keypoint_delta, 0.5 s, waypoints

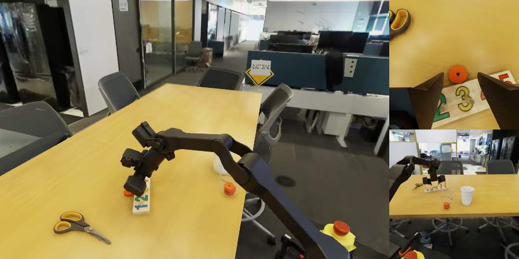R -201 512 646, -59 80 12, 10 -7 99, 53. Camera 559, 1 42 91, 100 -3 0

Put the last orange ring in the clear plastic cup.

R489527501501501500501501500
